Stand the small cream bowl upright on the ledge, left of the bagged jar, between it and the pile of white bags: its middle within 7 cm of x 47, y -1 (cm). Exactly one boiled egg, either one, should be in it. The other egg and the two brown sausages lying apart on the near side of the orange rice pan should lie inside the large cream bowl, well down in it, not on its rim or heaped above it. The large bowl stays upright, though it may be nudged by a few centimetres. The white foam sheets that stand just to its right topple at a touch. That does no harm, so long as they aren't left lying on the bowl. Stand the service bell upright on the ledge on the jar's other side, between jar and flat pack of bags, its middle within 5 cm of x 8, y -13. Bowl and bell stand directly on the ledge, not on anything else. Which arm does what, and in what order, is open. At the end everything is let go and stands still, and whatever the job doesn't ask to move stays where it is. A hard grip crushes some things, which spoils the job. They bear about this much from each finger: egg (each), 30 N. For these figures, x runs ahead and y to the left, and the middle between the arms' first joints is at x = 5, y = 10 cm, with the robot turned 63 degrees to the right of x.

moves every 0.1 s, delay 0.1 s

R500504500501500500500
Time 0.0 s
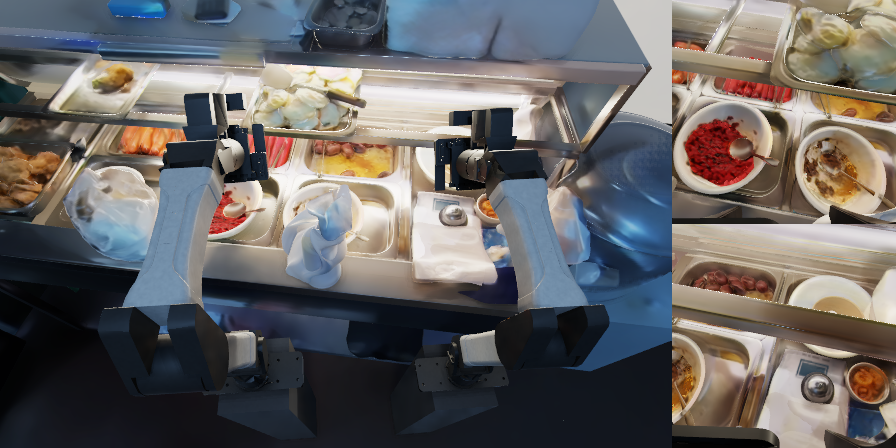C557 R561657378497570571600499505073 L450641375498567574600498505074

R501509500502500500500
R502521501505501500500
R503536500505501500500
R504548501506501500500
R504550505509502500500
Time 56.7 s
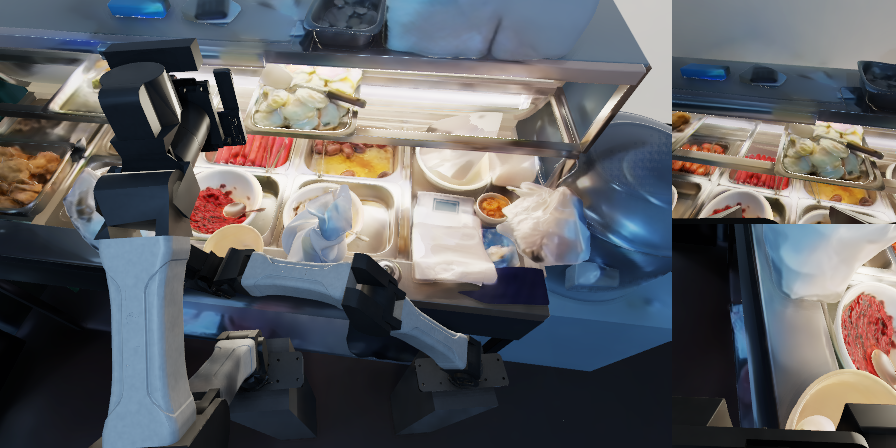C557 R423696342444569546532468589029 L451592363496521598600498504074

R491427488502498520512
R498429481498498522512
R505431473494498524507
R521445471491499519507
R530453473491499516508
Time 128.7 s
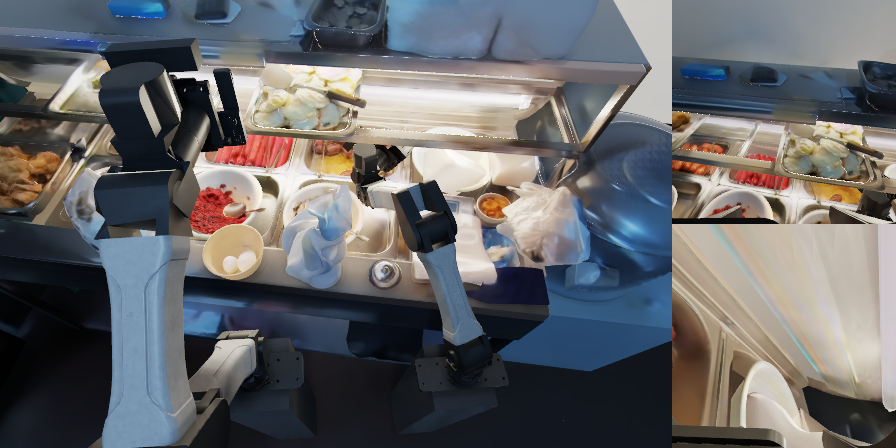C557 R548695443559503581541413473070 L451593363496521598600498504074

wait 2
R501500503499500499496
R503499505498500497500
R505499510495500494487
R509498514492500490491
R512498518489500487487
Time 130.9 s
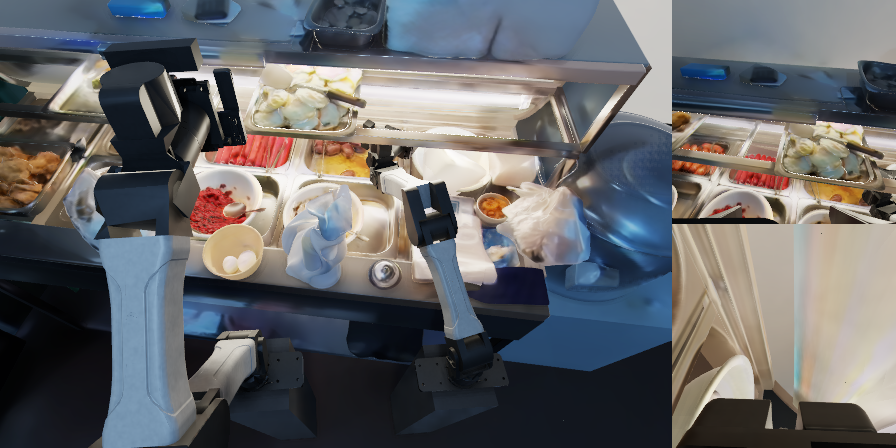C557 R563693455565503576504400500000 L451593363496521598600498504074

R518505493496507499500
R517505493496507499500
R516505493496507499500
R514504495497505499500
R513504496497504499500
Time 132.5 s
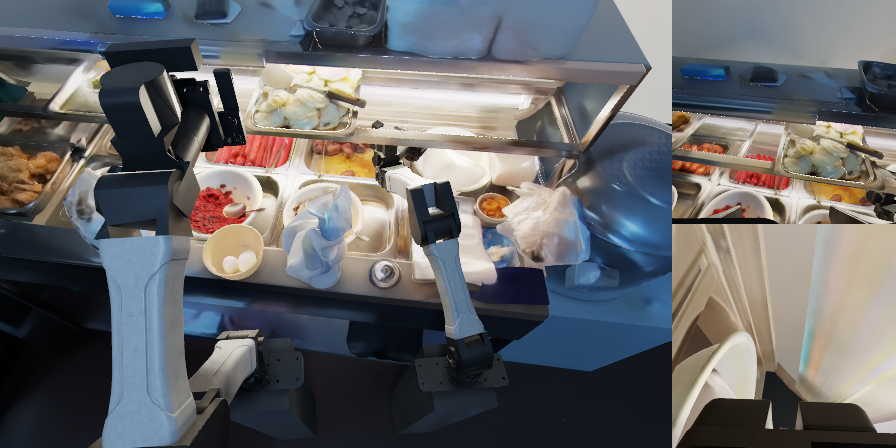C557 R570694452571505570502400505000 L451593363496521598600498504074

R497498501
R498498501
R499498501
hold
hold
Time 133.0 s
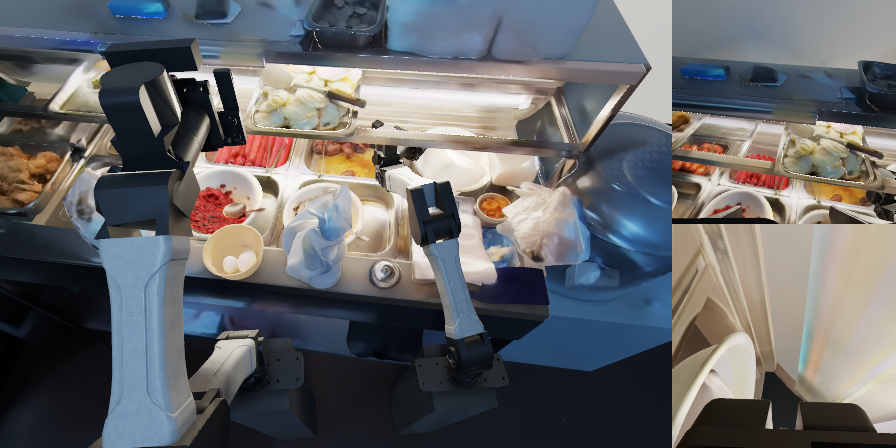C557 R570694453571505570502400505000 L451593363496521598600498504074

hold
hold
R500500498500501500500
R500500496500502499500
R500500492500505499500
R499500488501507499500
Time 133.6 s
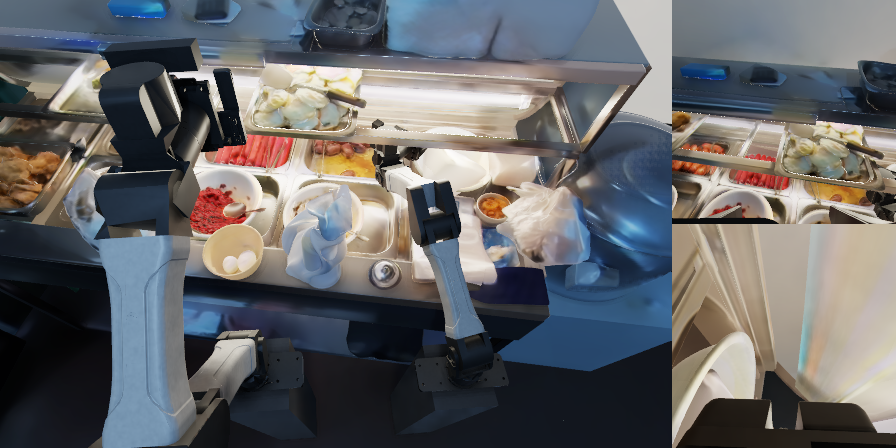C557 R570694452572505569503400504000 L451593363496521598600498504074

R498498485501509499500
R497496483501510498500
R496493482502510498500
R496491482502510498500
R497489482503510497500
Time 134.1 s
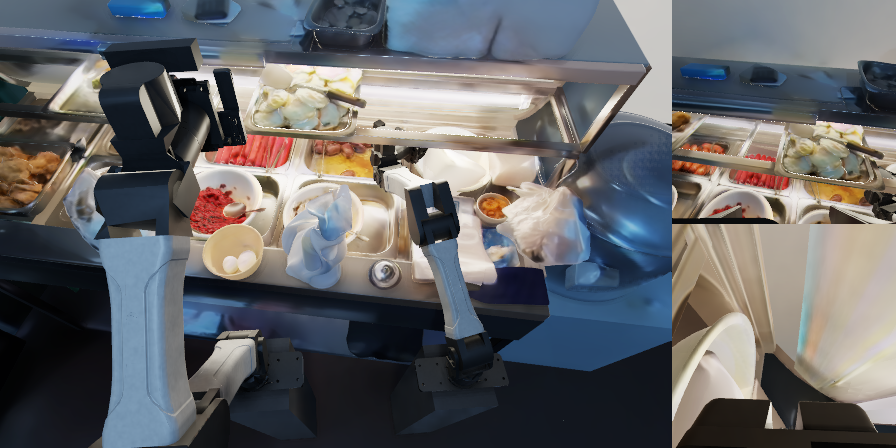C557 R570693447579503561502400503000 L451593363496521598600498504074

R498487481503511497500
R499487480503511497500
R499488480502511497500
R498489479502511498500
R498490479501512498500
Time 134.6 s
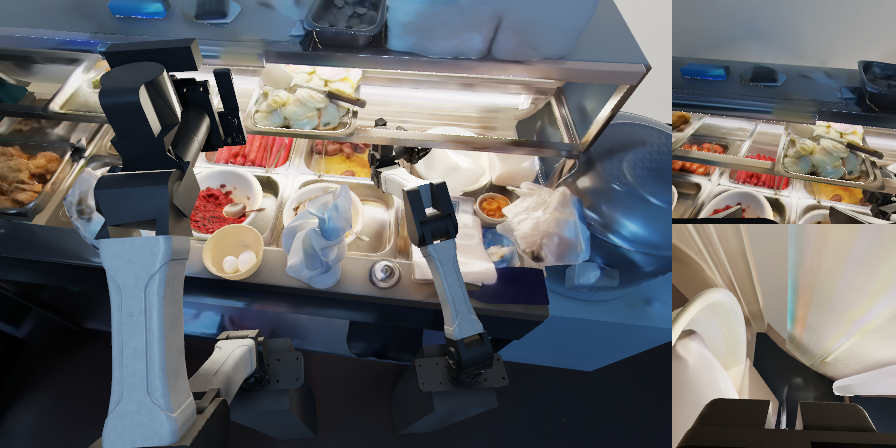C557 R571689442586499552499400500000 L451593363496521598600498504074

R498491479501511499500
R497491481500510499500
R497492484500508500500
R497493485500507500500
R497493485501507500500
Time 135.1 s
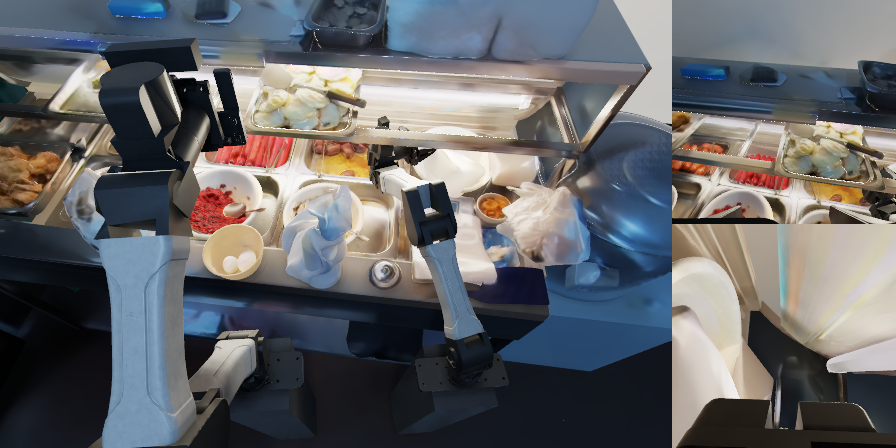C557 R571687437591498542497400501000 L451593363496521598600498504074

R497492485501507500500
R497493487501506500500
R496495489501505501500
R496497492500503501500
R496497494
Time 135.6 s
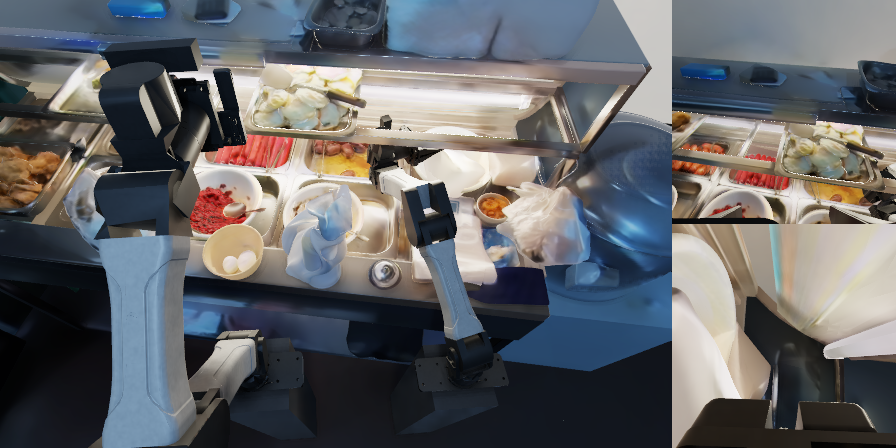C557 R571685433593498536497400500000 L451593363496521598600498504074

R496497495
R496497496
R497496496
R497496496
R498496496
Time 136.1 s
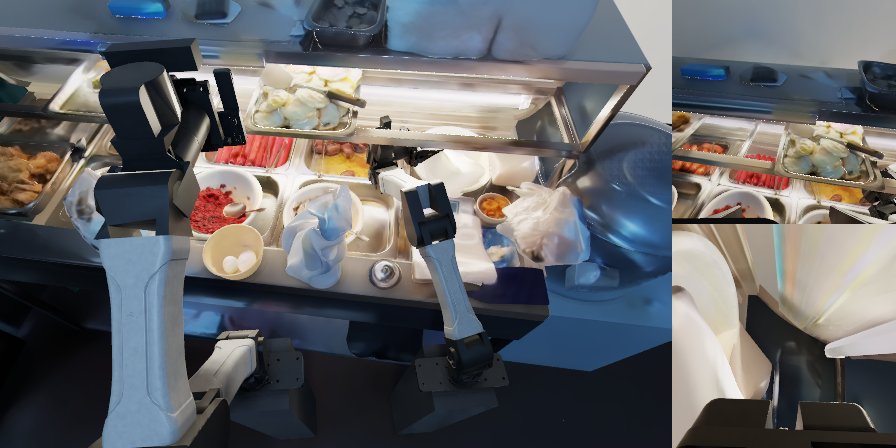C557 R571686433594498535497400501000 L451593363496521598600498504074

R499495496
R500495497
R501495497
R501495498
R501495498
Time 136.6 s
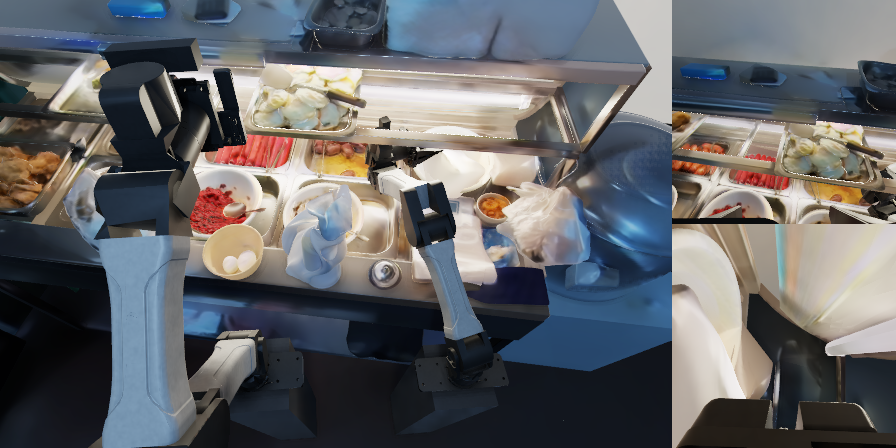C557 R570686432594498535498400501000 L451593363496521598600498504074

R500495499
R500496500
R500496500
R500496501
R500497501
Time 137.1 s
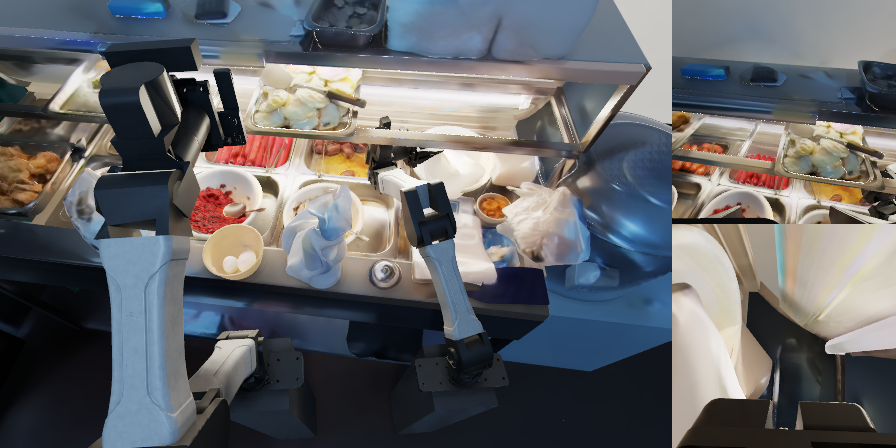C557 R570686432594498534498400501000 L451593363496521598600498504074

R500497501
R500498501
hold
hold
hold
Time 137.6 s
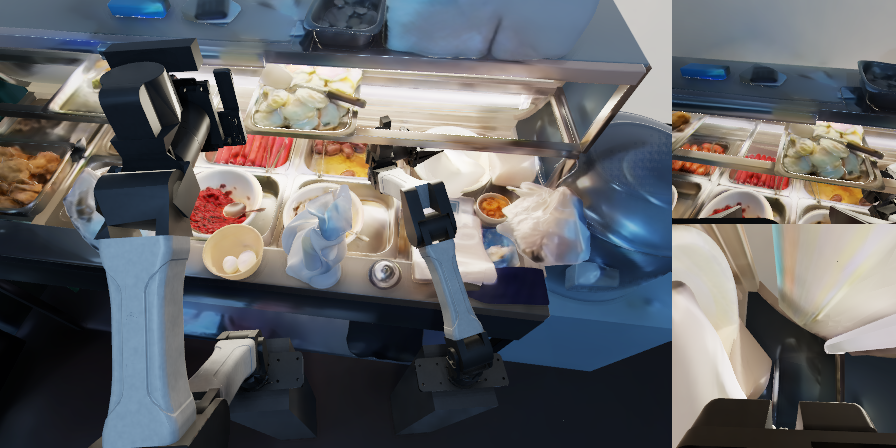C557 R570685432594498534498400501000 L451593363496521598600498504074

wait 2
R500499504501498499500
R500499508501496499500
R500501517502490499500
R500503527502485498500
R499507537501479498500
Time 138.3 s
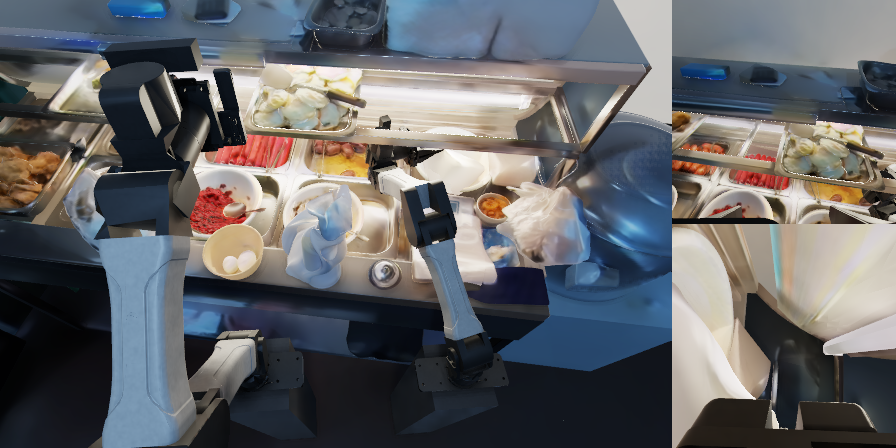C557 R570685433593498536497400501000 L451593363496521598600498504074

R499511543500476499500
R499520540499478502500
R500526535497480504500
R505525520497490505500
R510522507498498504500
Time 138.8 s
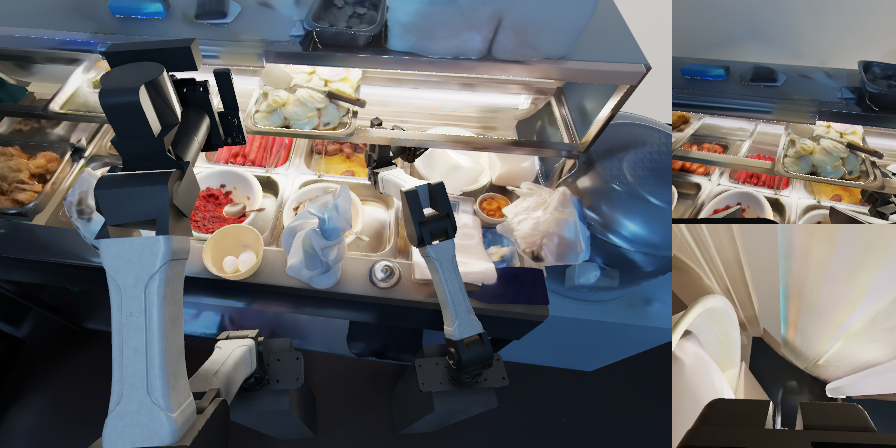C557 R568689443583499556498400501000 L451593363496521598600498504074

R513516498499504503500
R514512493499507502500
R514509490500509501500
R514507487500511500500
R515506486500512500500
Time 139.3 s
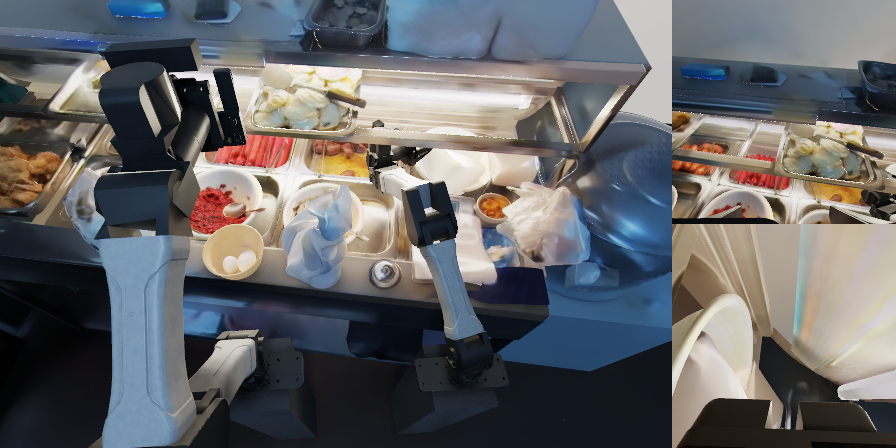C557 R569692442584502554501400502000 L451593363496521598600498504074

R516506486500511500500
R515505488500510500500
R516505488500510500500
R516505487500511500500
R516505487500510500500
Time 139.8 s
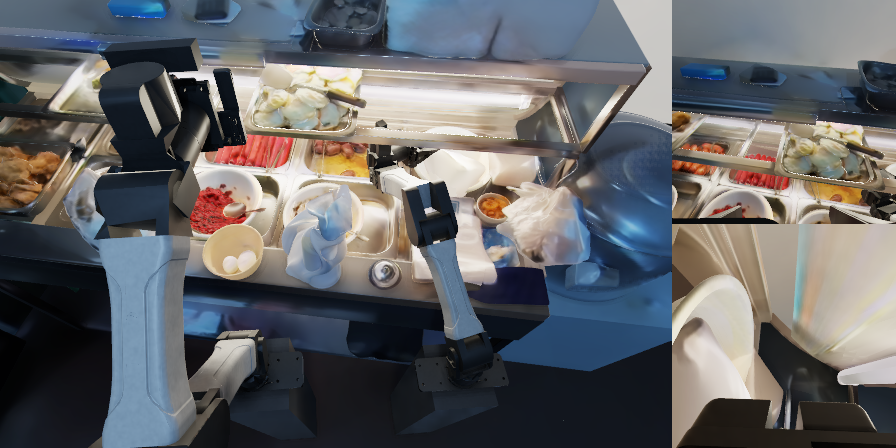C557 R570691439588501548501400502000 L451593363496521598600498504074

R516506489500510500500
R515506490500509500500
R514506492499508500500
R514507493499507500500
R513507495499506500500
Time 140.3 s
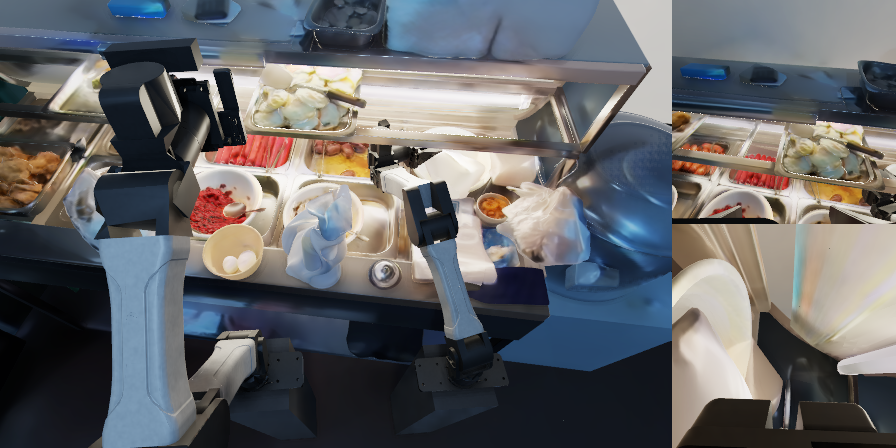C557 R571691437590501543501400501000 L451593363496521598600498504074

R513507495500505500500
R513507496500505500500
R513507496500505500500
R511507497500504500500
R509507498499503500500
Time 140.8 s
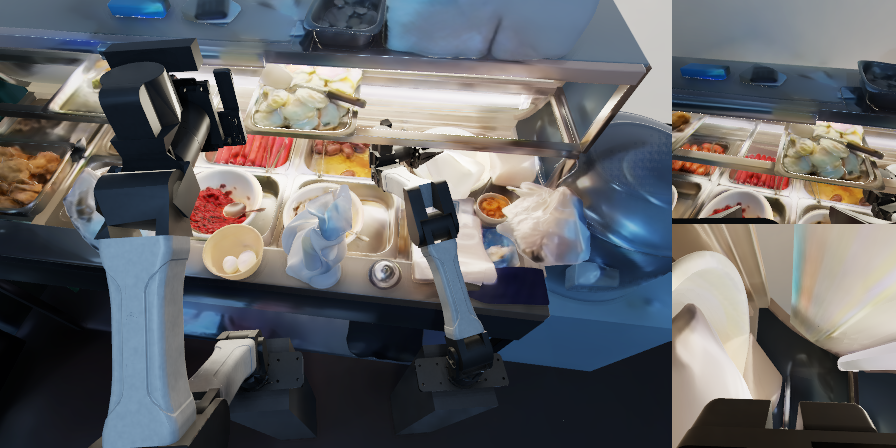C557 R573691436592501540501400501000 L451593363496521598600498504074

R505508500
R502509502
R499509503
R498509503498498499500
R498508503
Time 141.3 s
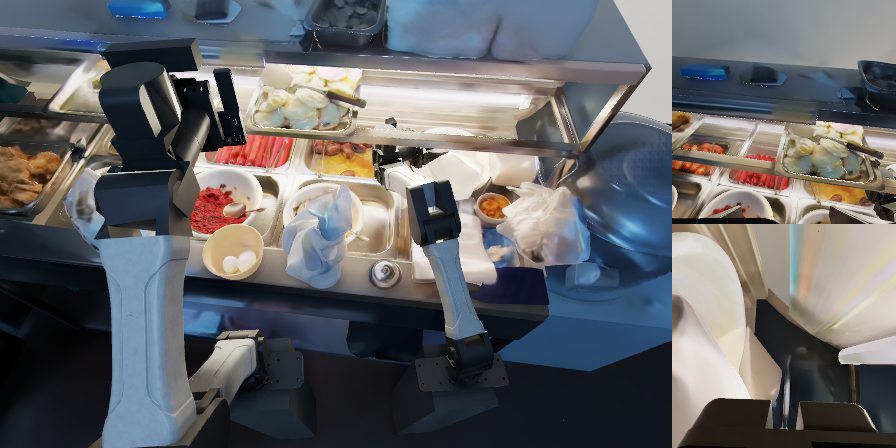C557 R575690435593501537501400500000 L451593363496521598600498504074

R499508503
R499508502
R499508502
R498508502
R499508502
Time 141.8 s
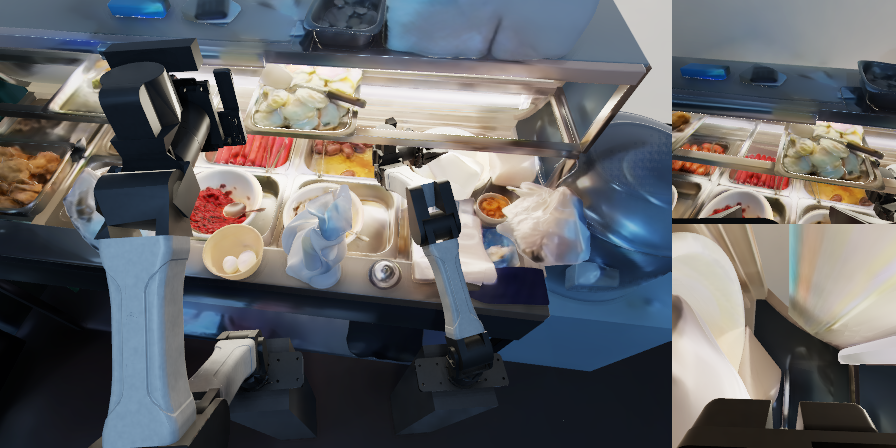C557 R575690435593500537500400500000 L451593363496521598600498504074

R499507501
R499507501
R499507501
R499507500
R499506500
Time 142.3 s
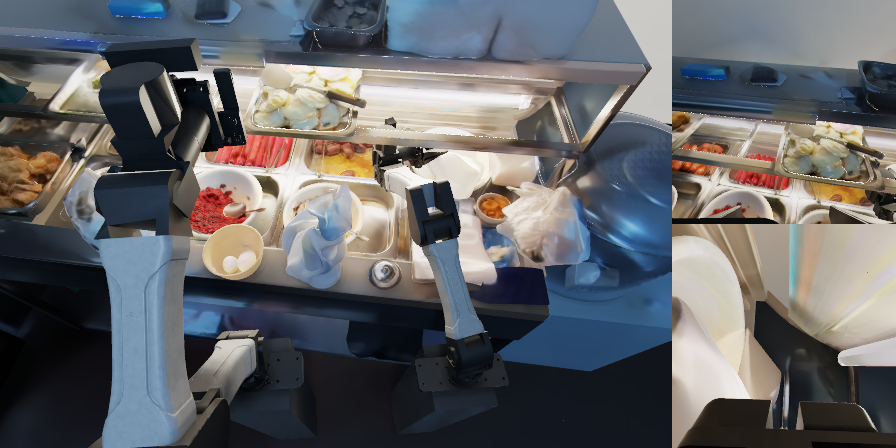C557 R575690436593500538500400500000 L451593363496521598600498504074

R499506500
R499506499
R499506499
R499506499
R499506499
R499506499
R499506499
R500506499
R500505499
R501505499
R501505499
R501505499
R501505499
R498503502501498500505
R496501506503496500505
R491498513502490499506
R486495519500486498506
R481488525500481497507
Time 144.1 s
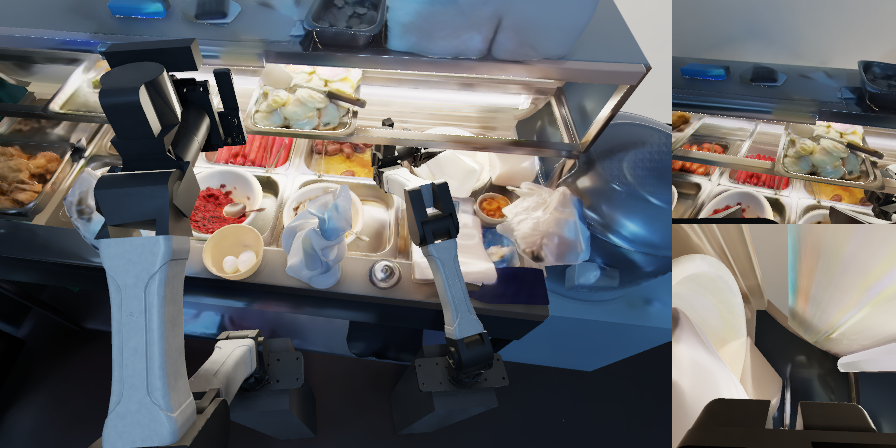C557 R573691438590499543500400498000 L451593363496521598600498504074

R477480529500479497507
R478476528504478501516
R479469526509478505513
R483466520513479511522
R485460515516481517513
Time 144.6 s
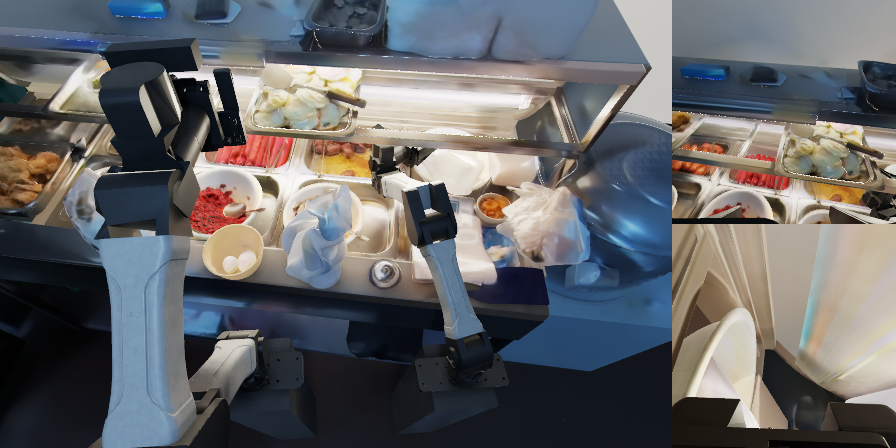C557 R570697447578502563501400502020 L451593363496521598600498504074

R489451510519484522524
R490443508521486526513
R492444504521489528520
R494452500518491529510
R496463494513493529516
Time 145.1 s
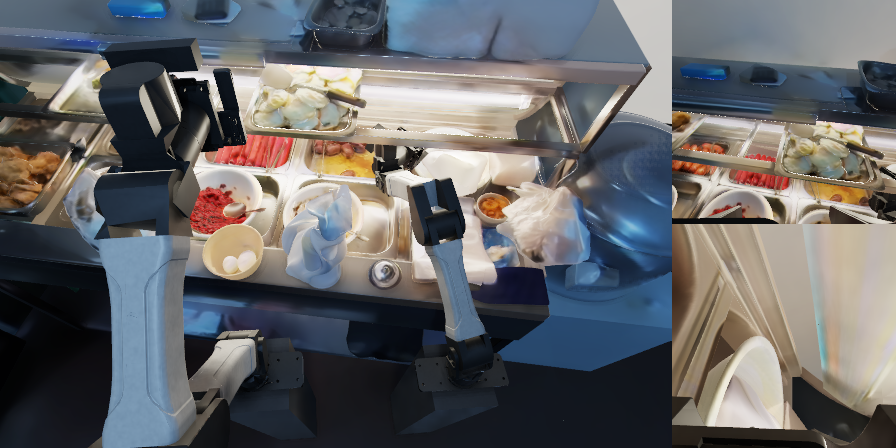C557 R567700449564514575526403496054 L451593363496521598600498504074

R497468491510494528507
R497464493509496522505
R497462493508497519506
R496463493507498517506
R495465492506497515505
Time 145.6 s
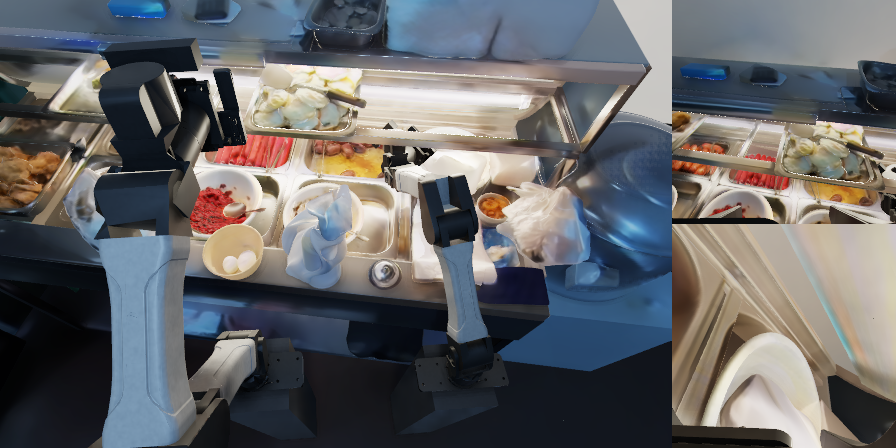C557 R568704446556528578551414495068 L451593363496521598600498504074

R495462494506498511500
R495463495505498508500
R495465495504498506500
R495467495504498506500
R494470494503498505500
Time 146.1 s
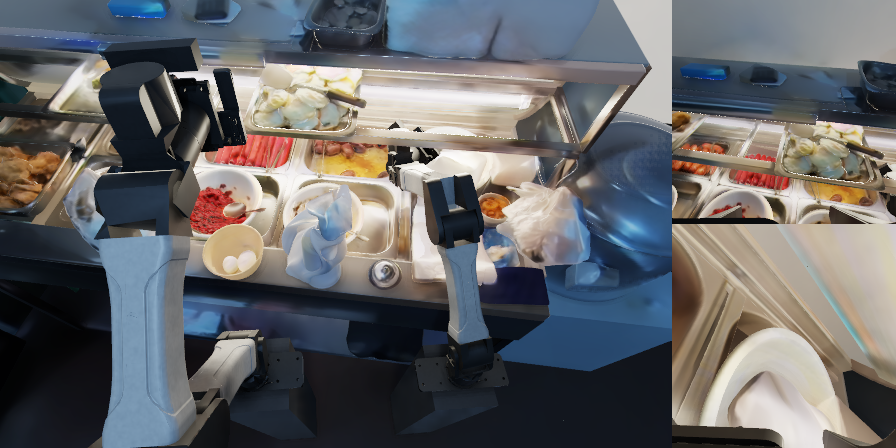C557 R568705445552533579560420494070 L451593363496521598600498504074

R494469495502498504500
R494468495502498503500
R494468495502498502500
R494468495502498502500
R494468495502498502500
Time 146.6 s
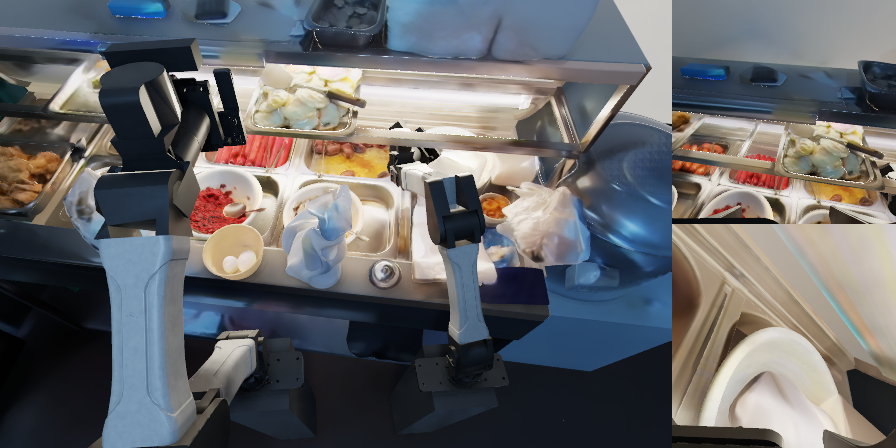C557 R568706445551534579562422493070 L451593363496521598600498504074

R494468495502498502500
R494468496
R496468499504499500500
R498470501505500500500
R498475503506500500500
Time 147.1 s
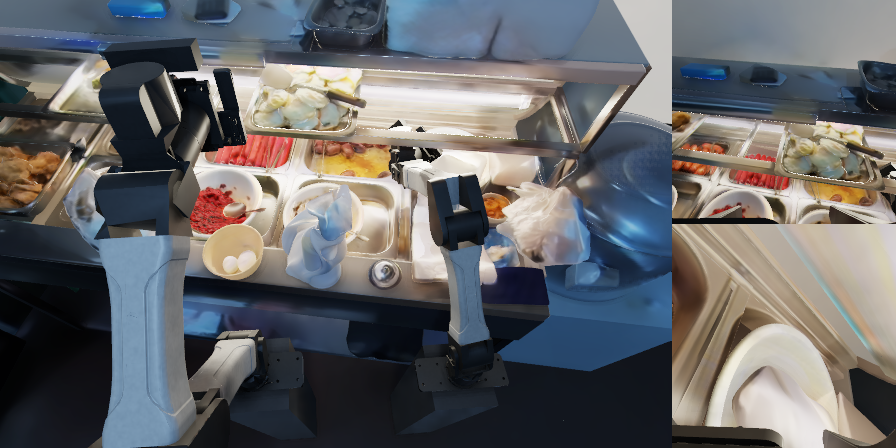C557 R568703443549538578564423497070 L451593363496521598600498504074

R498481504506500500500
R499488504504500500500
R498493504503500500500
R499495504
R499495504
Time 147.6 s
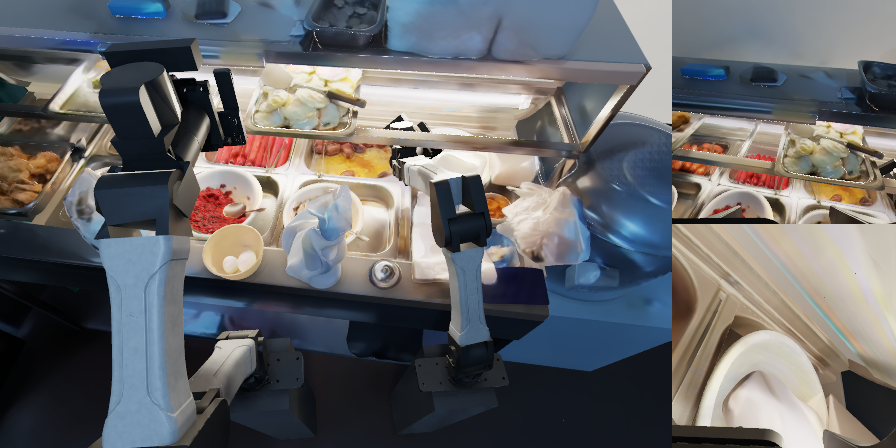C557 R568699443549537579564423496070 L451593363496521598600498504074

R499495504
R500496503
R500496503
R500497502
R501498501
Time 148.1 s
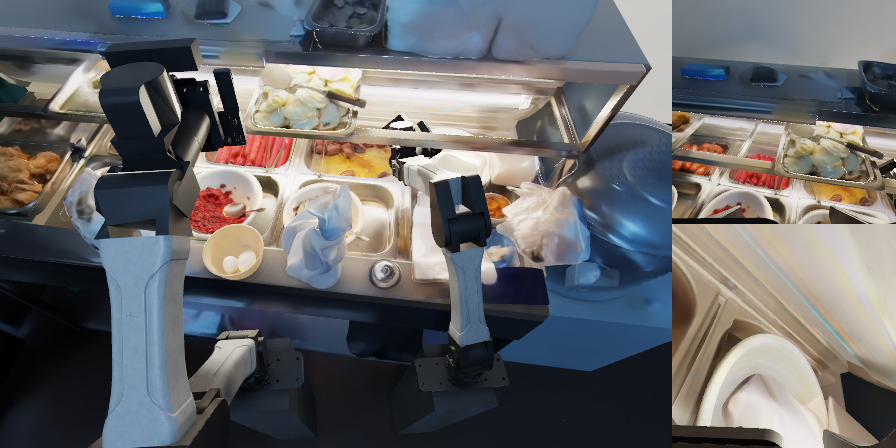C557 R567698444549535580564424494070 L451593363496521598600498504074

R501498501
hold
R500499501499500498500
R500499501497498496500
R498501500493495492500
R497504499489493489500
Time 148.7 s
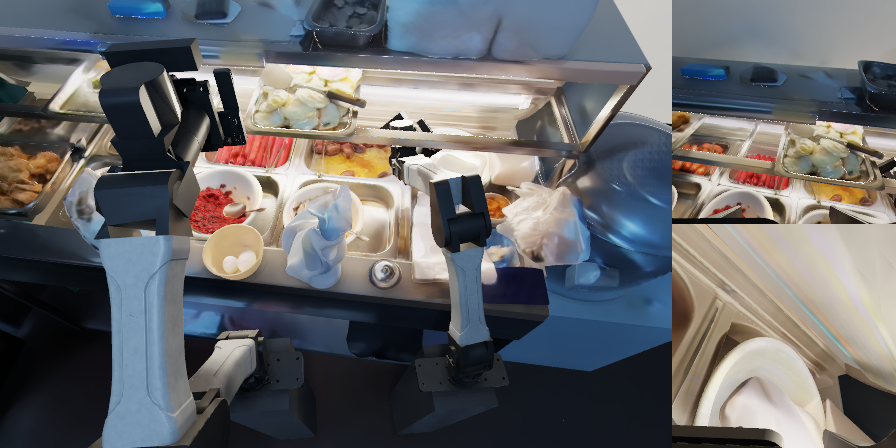C557 R567697444549534580563423495070 L451593363496521598600498504074

R495506498486490486500
R494508498483487484500
R494512498480485483500
R494515497477484482500
R498520495477485485500
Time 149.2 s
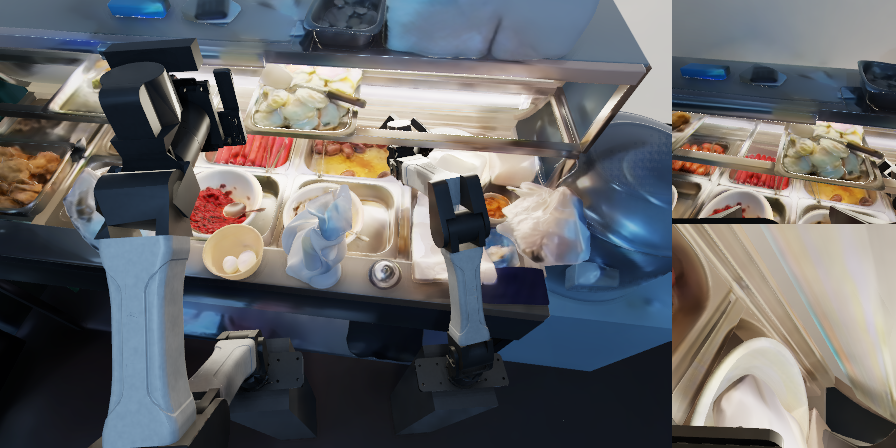C557 R566696445546535581549414509070 L451593363496521598600498504074

R501524495478486489500
R505525495481489494500
R509526494483491497500
R513525493485494500500
R518524493487496501500
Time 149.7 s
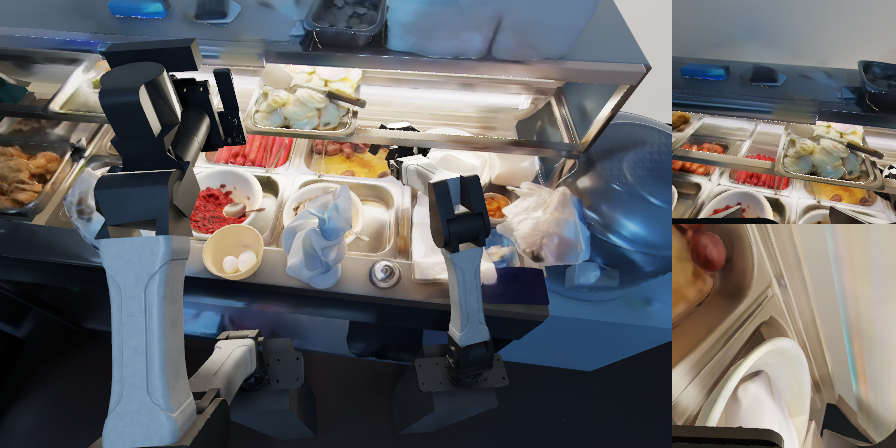C557 R565699444539544581538412529070 L451593363496521598600498504074

R521522493488497500500
R520520493488497500500
R518519493488496499500
R520518493488497498500
R524516492489498497500
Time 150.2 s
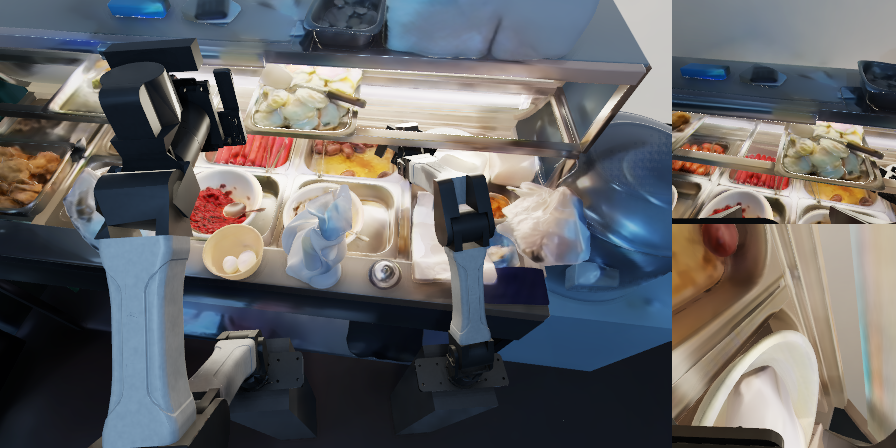C557 R569702444536549579537415536070 L451593363496521598600498504074

R526515492490499497500
R526514492491500497500
R527512492491501496500
R529512491492502495500
R530511491492502495500
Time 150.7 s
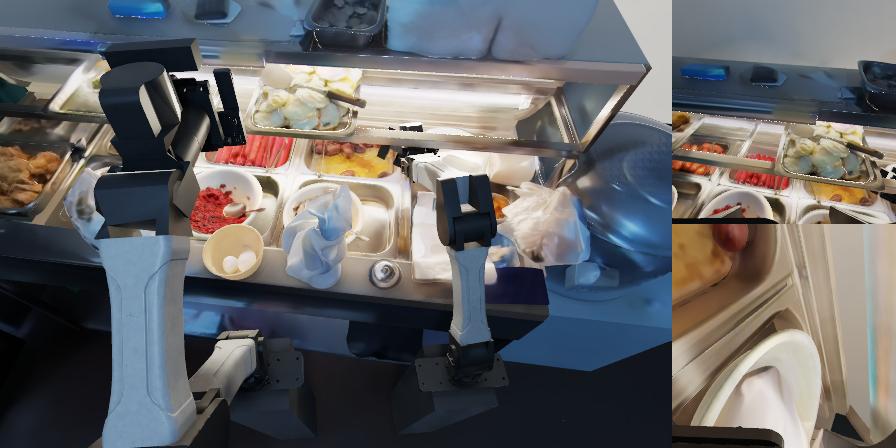C557 R570703445533551579534415541070 L451593363496521598600498504074

R531510491492503495500
R532510490493504496500
R531510490493504496500
R531510490493505496500
R530510490493505496500
